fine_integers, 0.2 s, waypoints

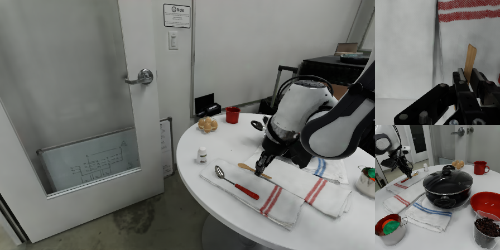R 585 207 55, 19 4 -98, -16 99 1, 10. Camera 329 714 500, 72 -53 -46, -59 -81 1
58464,20652,5536,-2291,29397,346,1008

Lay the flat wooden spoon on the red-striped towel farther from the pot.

59005,21529,3868,-2812,29093,351,47
